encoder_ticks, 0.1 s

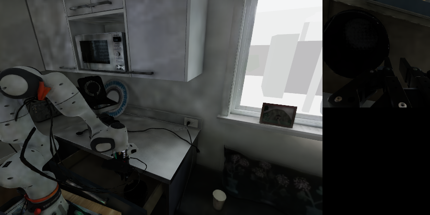R joints -70 -6 28 -162 10 157 -59, 264 -252 178, 0 1 -100, -13 99 1, 20. Camera -299 -721 885, 86 35 -37, 37 -93 -2
1252,1981,2370,204,2165,3830,1373,20

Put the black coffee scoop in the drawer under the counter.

1315,1764,2364,197,2263,3635,1362,20
